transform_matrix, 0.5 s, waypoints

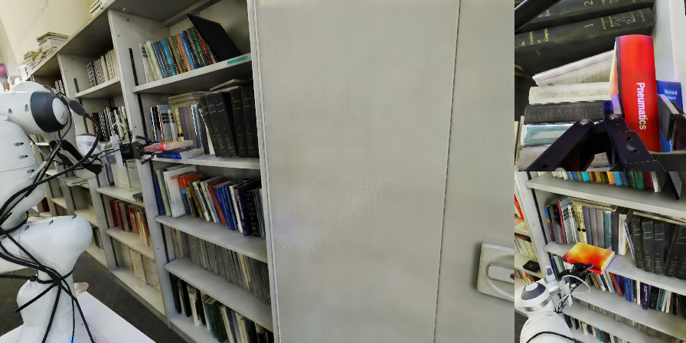R 547 232 507, 78 -63 2, 0 -3 -100, 34. Camera -131 -813 611, 79 58 -21, 58 -81 -8
matrix: -0.628 0.002 0.778 0.547 -0.778 -0.032 -0.628 0.232 0.024 -0.999 0.022 0.507; gripper: 0.034

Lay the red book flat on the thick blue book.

matrix: -0.615 0.001 0.788 0.589 -0.788 0.000 -0.615 0.250 -0.001 -1.000 0.000 0.487; gripper: 0.000
